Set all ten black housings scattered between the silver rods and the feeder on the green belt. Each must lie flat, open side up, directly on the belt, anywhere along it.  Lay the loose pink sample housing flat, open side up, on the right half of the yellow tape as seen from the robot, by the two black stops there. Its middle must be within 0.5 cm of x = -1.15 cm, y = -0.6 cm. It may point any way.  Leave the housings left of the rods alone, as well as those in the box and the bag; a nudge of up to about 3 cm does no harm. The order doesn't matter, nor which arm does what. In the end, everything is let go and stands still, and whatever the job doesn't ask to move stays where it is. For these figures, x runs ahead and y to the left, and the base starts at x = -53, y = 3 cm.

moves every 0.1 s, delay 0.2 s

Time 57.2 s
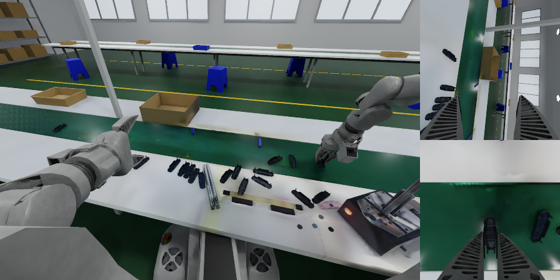C536 R630637398507594534403499523026e620519298 L445575362502533594498406533119e446586205 E500536

R501502502500500500514
R497488498501500500510
R492476492
R485481484499495500506
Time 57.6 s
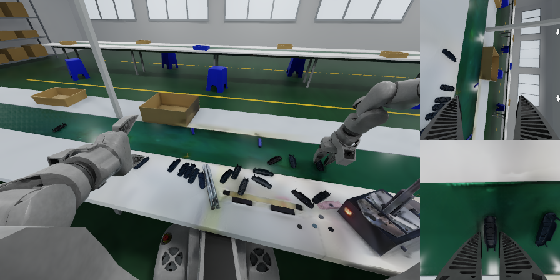C536 R630640398508594533403500524037e620520299 L445575362502533594498406533119e446586205 E500536

R479492477498489500506e512495482
R477498473497487500500e511499481
R476499472497487501500
R475498474497487501500
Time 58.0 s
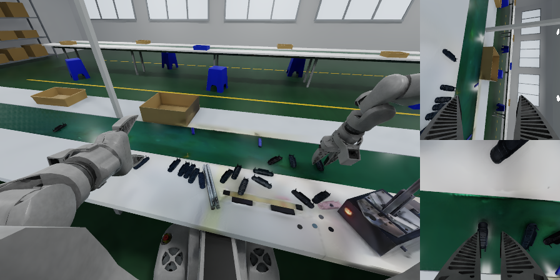C536 R624636391505595532401501513043e624516293 L445575362502533594498406533119e446586205 E500536

R475498473497487501500
R475498473497487500500
R475498473497487500500
R474498474498486500500
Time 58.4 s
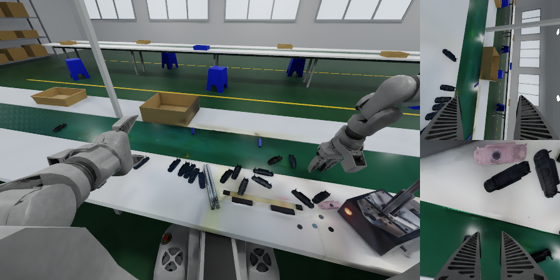C536 R614635380499596528400501494043e627515287 L445575362502533594498406533119e446586205 E500536

R475498473498486500500
R474498473497487500500
R475498474497487500500
R477499475497487499500
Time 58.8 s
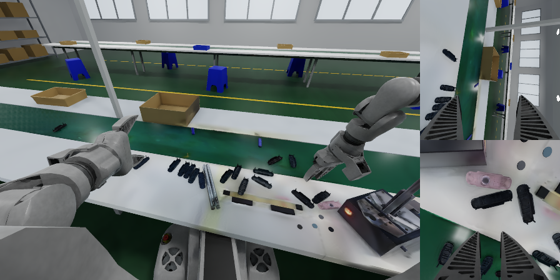C536 R603635369494597523403501474043e628514283 L445575362502533594498406533119e446586205 E500536

R480499478498489499500
R484499483498492500500
R482491480498491500500
R479483476498488498500
